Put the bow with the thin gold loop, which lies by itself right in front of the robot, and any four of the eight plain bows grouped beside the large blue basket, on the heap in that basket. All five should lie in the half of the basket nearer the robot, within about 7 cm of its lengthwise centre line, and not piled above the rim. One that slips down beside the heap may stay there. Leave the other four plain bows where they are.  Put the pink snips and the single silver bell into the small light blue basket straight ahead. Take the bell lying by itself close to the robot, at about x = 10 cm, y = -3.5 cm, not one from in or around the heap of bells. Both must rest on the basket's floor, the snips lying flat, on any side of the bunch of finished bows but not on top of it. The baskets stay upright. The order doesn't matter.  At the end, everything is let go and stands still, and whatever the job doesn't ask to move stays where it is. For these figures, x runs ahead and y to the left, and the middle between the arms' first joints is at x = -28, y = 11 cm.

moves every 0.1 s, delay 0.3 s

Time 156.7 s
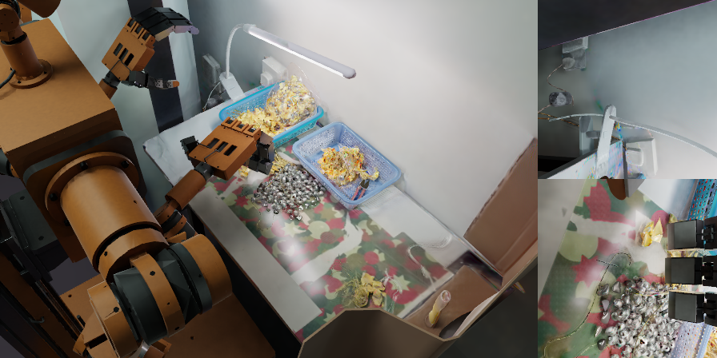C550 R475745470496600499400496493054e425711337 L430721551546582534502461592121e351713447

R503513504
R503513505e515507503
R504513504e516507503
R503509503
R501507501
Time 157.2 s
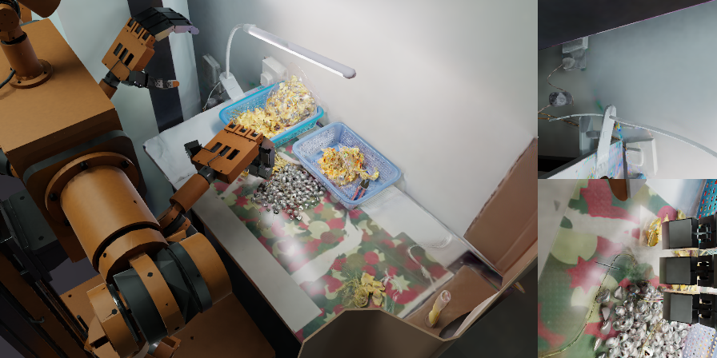C550 R477751472496600499400496493047e429713338 L430721551546582534502461592121e351713447

R500508501
R500508500
R500506500
R496503495500499500500
R492501490500497500500
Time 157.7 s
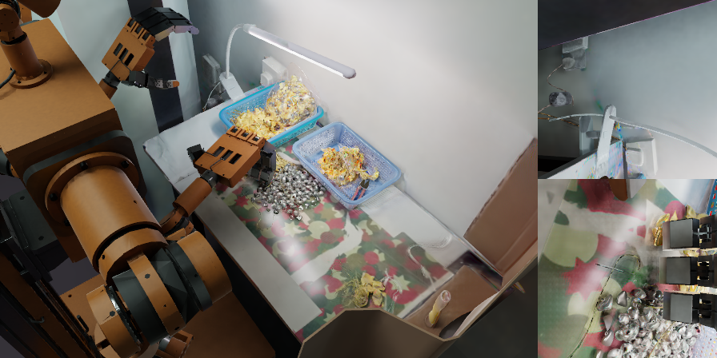C550 R478755472495600500400495494047e434715338 L430721551546582534502461592121e351713447

R491502488499497500500e506506484
R491502489499497500500
R491501489500497501500
R494501491
R493501492500498500500
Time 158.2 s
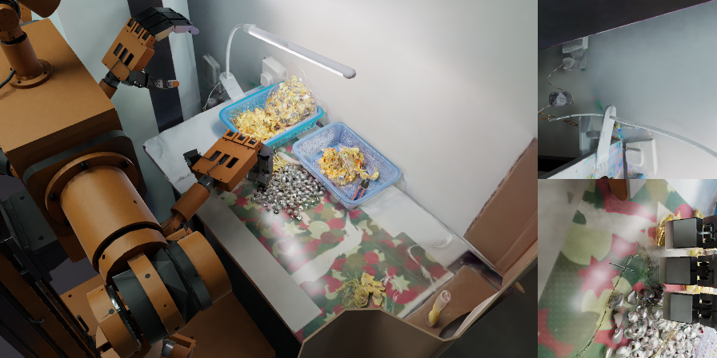C550 R475756469496600499401496490047e435716334 L430721551546582534502461592121e351713447

R491501490500497500500
R491501488500496500500
R491501488500496500500
R491502488500497500500
R493502492
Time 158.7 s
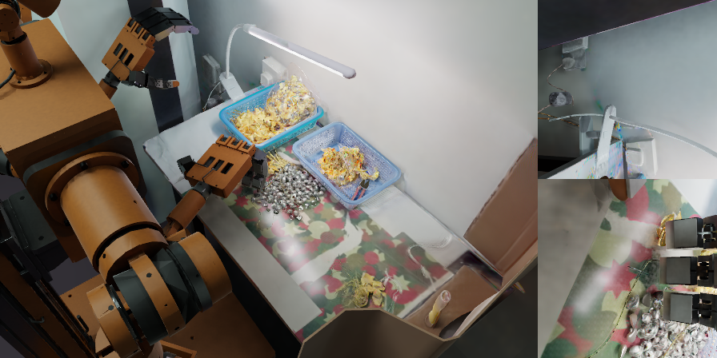C550 R470755464496600499401496485047e436718327 L430721551546582534502461592121e351713447

R498495497
R501488501
R501492501
R503494504499499499506
R505493508498499498506
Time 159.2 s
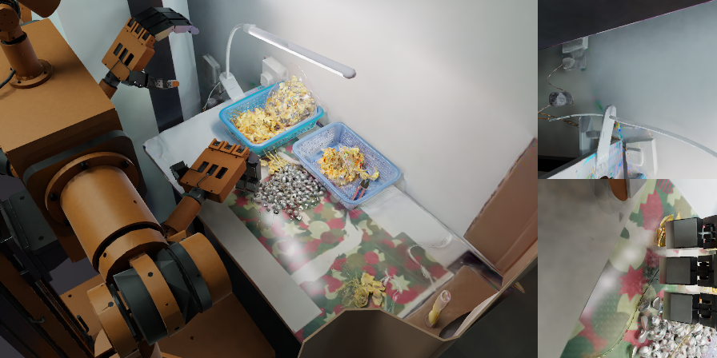C550 R468754461496600499402496482047e436718323 L430721551546582534502461592121e351713447

R506491511499500497500
R505491511499500497500
R504492509499499497500
R505493509499499497506
R506492510499500497506
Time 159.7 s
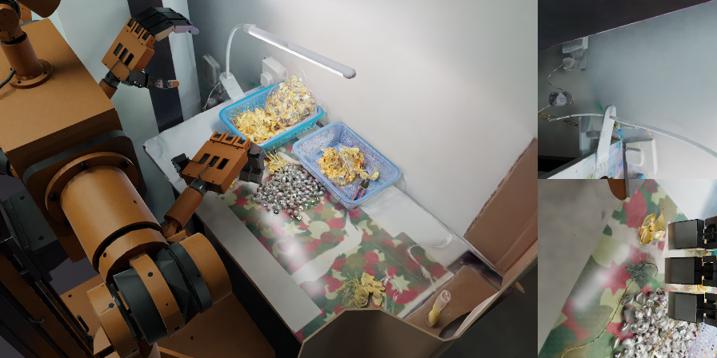C550 R470750464499600497402499481053e435717326 L430721551546582534502461592121e351713447

R506491510499500497500
R505491510499499497500
R505493509499499497500
R502496505
hold
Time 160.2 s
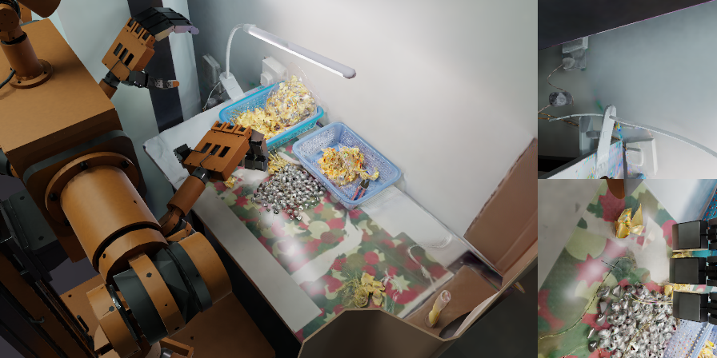C550 R472746469505600495402504480059e435717331 L430721551546582534502461592121e351713447

hold
hold
R502506498500500500495
R504511495499499500495
R505513494499499500496
R504512495500499500495
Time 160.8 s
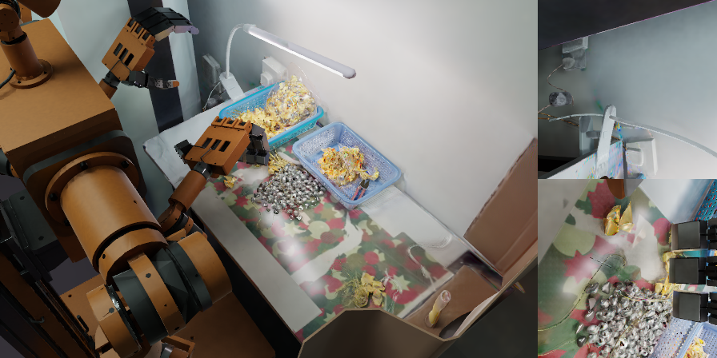C550 R473746470507600494402505479052e436717333 L430721551546582534502461592121e351713447

R504513495500499500492
R505513495500499500492
R504513495
R504512495499499499500
R502511497
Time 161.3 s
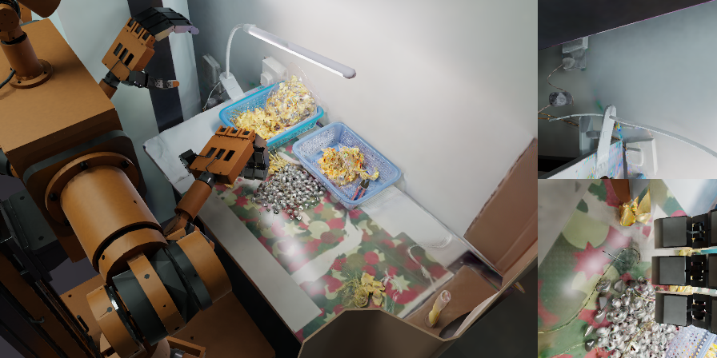C550 R476753467506600494403505477042e441719330 L430721551546582534502461592121e351713447

R501511499
R500509500
R500506500
R501503500500500500495
R500502500500500500495
